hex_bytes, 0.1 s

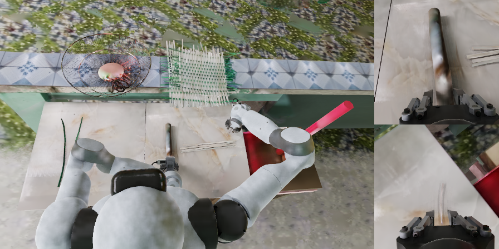R 382 1182 583, 12 98 18, 83 0 -55, 25. L 25 1192 382, -1 82 58, 100 0 2, 38. Camera 1217, 9 89 46, 99 -10 0

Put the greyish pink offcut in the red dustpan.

8097FF8318057D27F8BBD800800800800800800B4B
